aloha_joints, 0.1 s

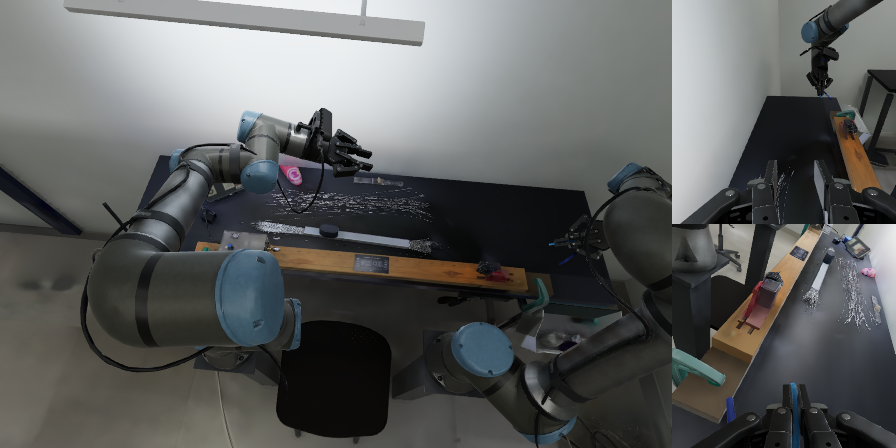R joints -133 -113 -98 -99 124 187, 330 -587 121, -1 79 -61, 89 28 35, 7. L joints -83 -81 -126 -65 23 93, 420 -23 299, 8 -92 -37, -100 -9 0, 37. Camera -176 13 1028, 48 3 -87, 9 -100 2
[-1.446, -1.414, -2.202, -1.140, 0.410, 1.619, 0.42, -2.314, -1.976, -1.712, -1.736, 2.165, 3.264, 0.08]

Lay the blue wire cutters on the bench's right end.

[-1.446, -1.414, -2.202, -1.140, 0.410, 1.619, 0.42, -2.240, -2.188, -1.532, -1.801, 2.150, 3.487, 0.00]
